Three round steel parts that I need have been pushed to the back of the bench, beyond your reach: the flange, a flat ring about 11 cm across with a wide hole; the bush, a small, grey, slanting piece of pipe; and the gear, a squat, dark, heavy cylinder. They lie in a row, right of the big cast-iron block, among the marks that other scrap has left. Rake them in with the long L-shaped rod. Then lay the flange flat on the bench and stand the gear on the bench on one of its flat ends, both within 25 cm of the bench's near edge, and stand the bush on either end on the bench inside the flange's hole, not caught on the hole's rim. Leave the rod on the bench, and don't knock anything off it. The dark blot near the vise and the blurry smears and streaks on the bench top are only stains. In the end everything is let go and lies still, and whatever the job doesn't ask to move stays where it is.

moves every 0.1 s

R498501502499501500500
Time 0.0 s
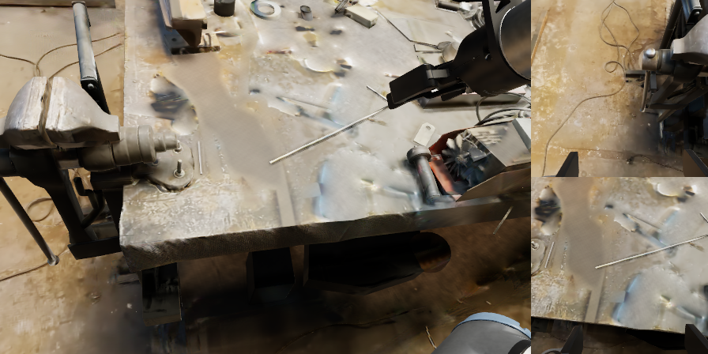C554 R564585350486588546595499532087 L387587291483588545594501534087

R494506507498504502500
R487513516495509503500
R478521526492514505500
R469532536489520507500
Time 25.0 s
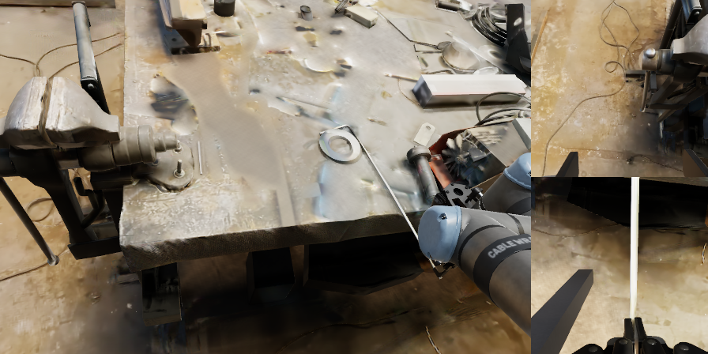C554 R618675324503600491595500531005 L387587291483588545594501534087

R510500475
R509500476
R509500478
R508501481
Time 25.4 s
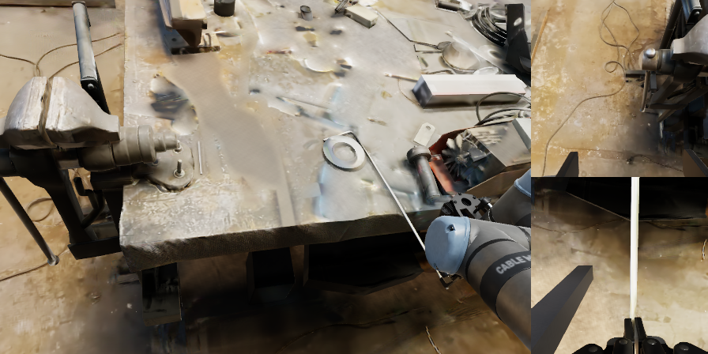C554 R620675318503600491595500532005 L387587291483588545594501534087

R508501492
R508501502
R508500511
R508498517
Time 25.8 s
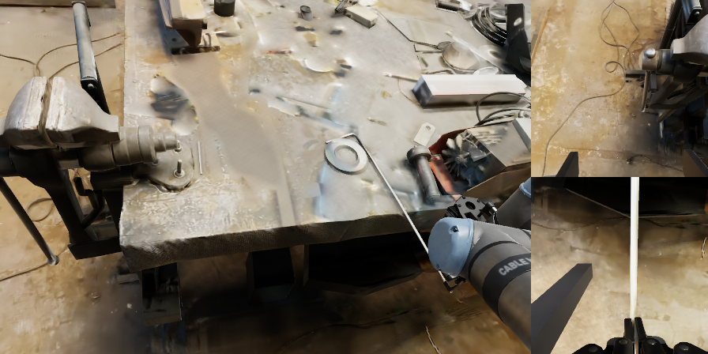C554 R622675318503600491595500532005 L387587291483588545594501534087

R506498516
R504492513501499500494
R503487510502499500494
R502485508
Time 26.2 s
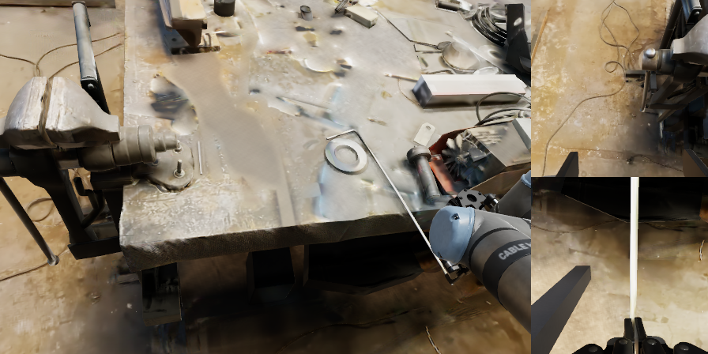C554 R623674321503600491595500532005 L387587291483588545594501534087

R501481506503500500494
R501479505503500501494
R500479505503500501494
R500478505503500501494
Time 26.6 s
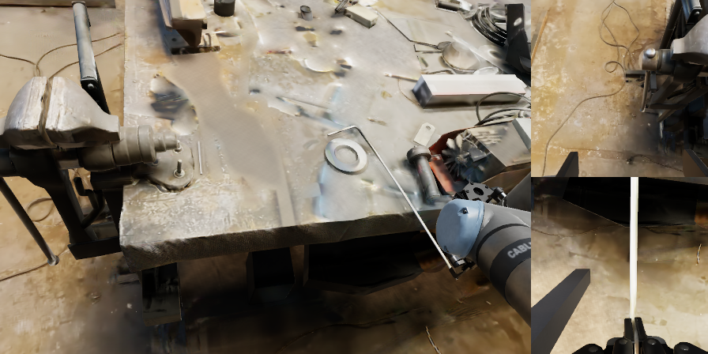C554 R623669323502600494595500532005 L387587291483588545594501534087

R500477505503500501494
R500479504503500501494
R500484503
R500489502
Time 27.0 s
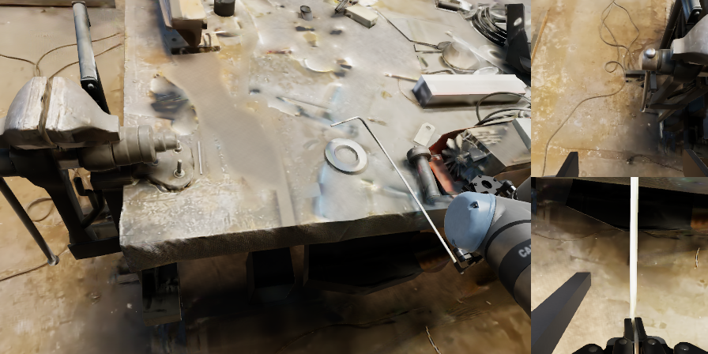C554 R623664324501600496595500532005 L387587291483588545594501534087

R500494501
R500496500
hold
hold
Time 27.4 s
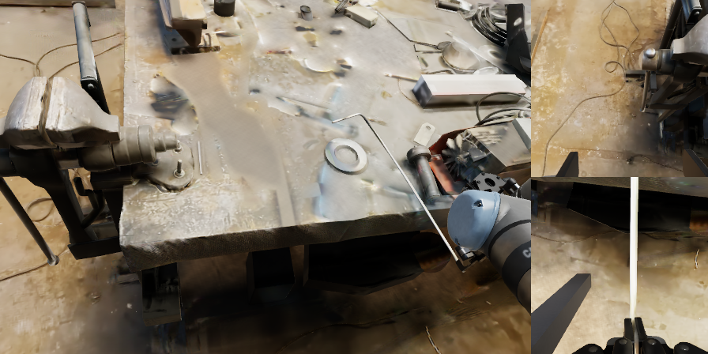C554 R623663324501600496595500532005 L387587291483588545594501534087

hold
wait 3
R500500503
R499496513
R498489528
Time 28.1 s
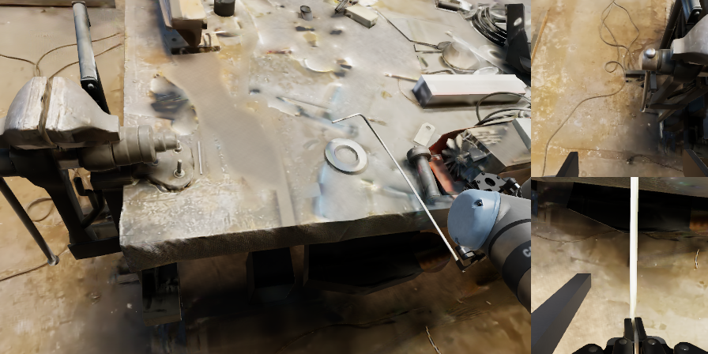C554 R623663325501600496595500532005 L387587291483588545594501534087

R495481548501500500494
R491473567
R486468587502499500494
R480464606
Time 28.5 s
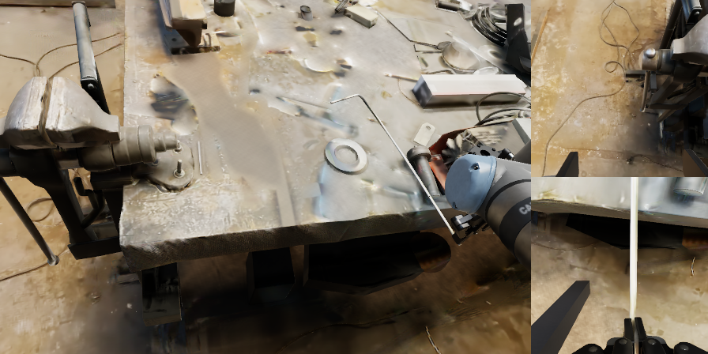C554 R622657339501600497595500532005 L387587291483588545594501534087

R473463622
R476472598
R469474608502500500494
R460477617
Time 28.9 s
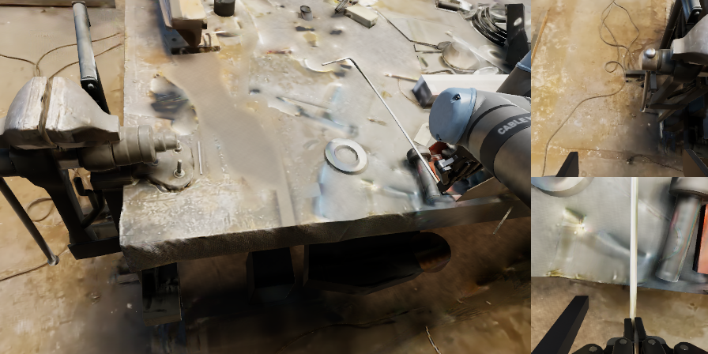C554 R615649365501600499595499533005 L387587291483588545594501534087

R466483595
R456485609502499500494
R445489619502499500494
R454493597
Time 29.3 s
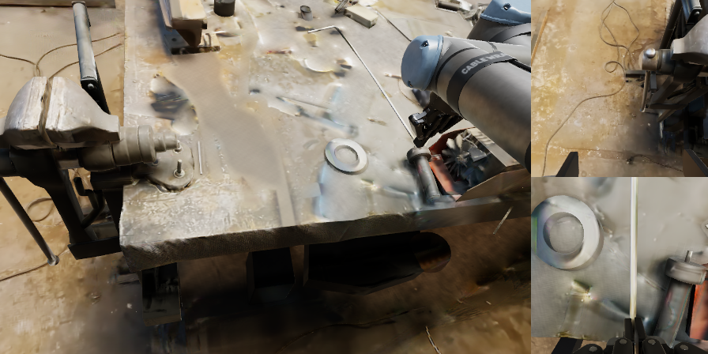C554 R605645391501600500594499533005 L387587291483588545594501534087

R441497608502499501494
R430503614
R442504591
R430510598502499501494
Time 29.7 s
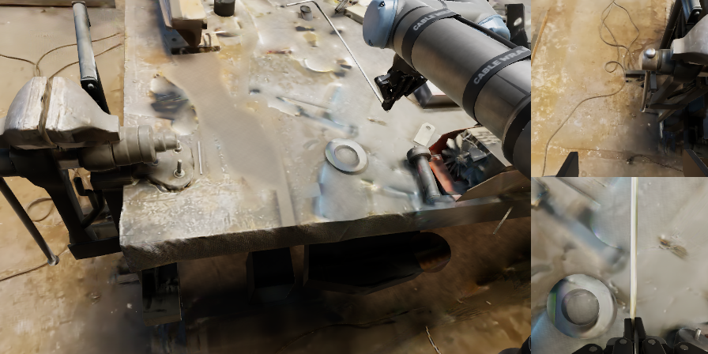C554 R590645416501600502594499533005 L387587291483588545594501534087

R420517600
R434515579
R424521582502500501494
R417527580
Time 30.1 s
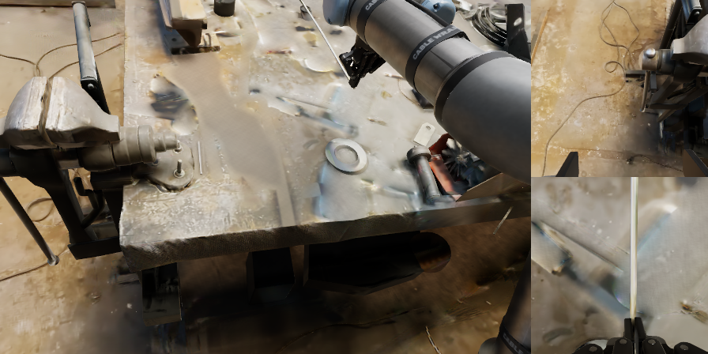C554 R573649437500600503594499534005 L387587291483588545594501534087

R409533580502500501494
R426528562
R425531556502499501494
R427532549
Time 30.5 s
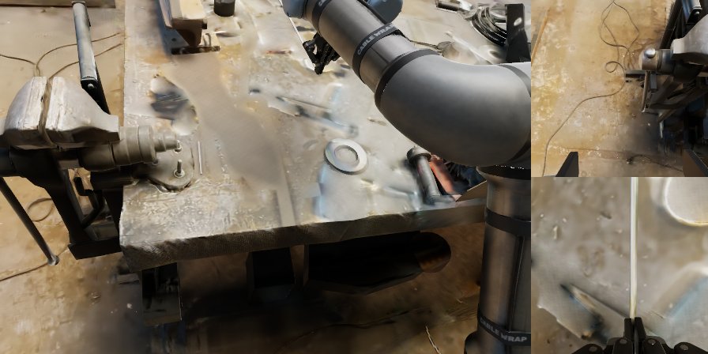C554 R554655453499600505594499534005 L387587291483588545594501534087

R427533545
R431532539
R441529531501500501494
R456522522
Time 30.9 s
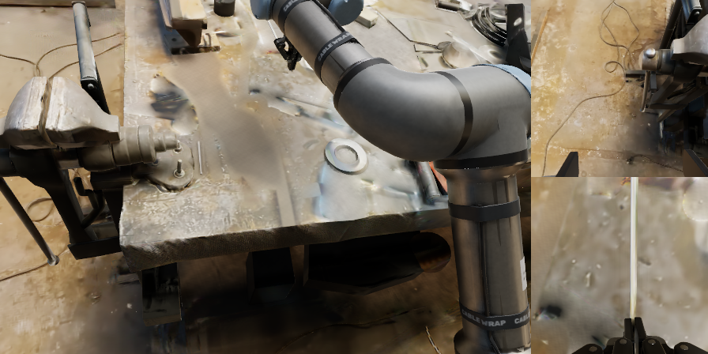C554 R538663463498600506594499534005 L387587291483588545594501534087

R471515513
R483509507
R490505503
R495503502
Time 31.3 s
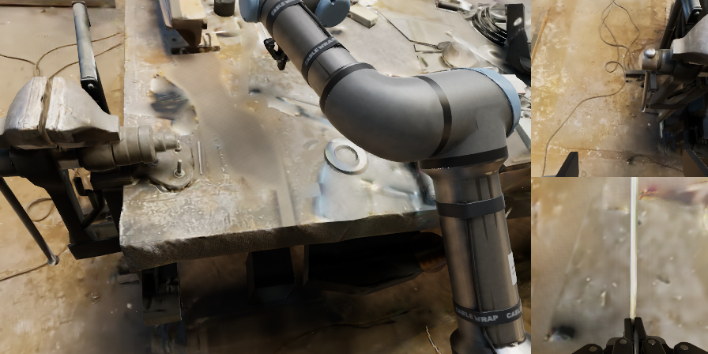C554 R533666465498600506594500534006 L387587291483588545594501534087

R497502501
R498501500
hold
hold
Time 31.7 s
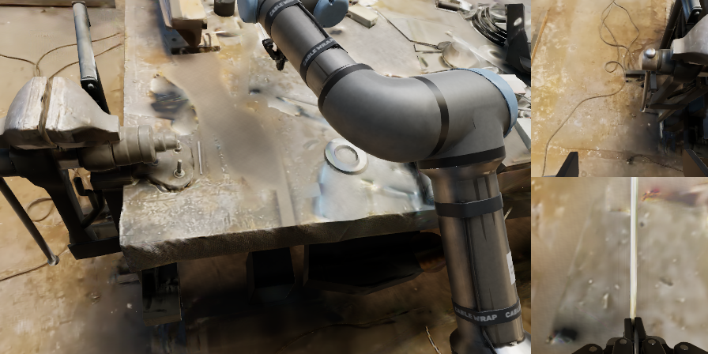C554 R532666465498600506594500534006 L387587291483588545594501534087

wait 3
R501504499498500499494
R501508499496500499494
R501514499494500498494
R501518499492500497494
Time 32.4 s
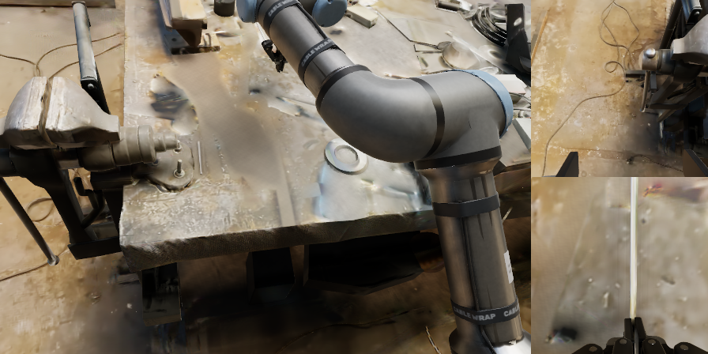C554 R532668465499600503594500534006 L387587291483588545594501534087

R501517499493500497494
R501517498492500497494
R501517496492500497494
R501513491494500498494
